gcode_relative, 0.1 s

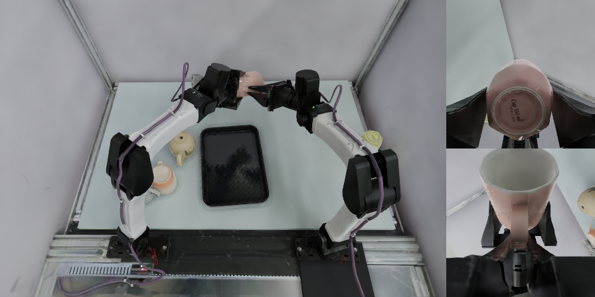R 439 -68 293, 65 69 -32, -49 7 -87, 14. L 481 -25 273, 81 -29 -50, 50 -8 86, 78. Camera -178 4 947, 52 3 -86, 2 -100 -2

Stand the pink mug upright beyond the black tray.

T1 G91 G1 X0.9 Y-0.5 Z0.7 A0.0 B0.0 C0.0 S0.0
T2 G91 G1 X1.4 Y1.2 Z0.3 A-0.2 B-0.2 C0.5 S37.3
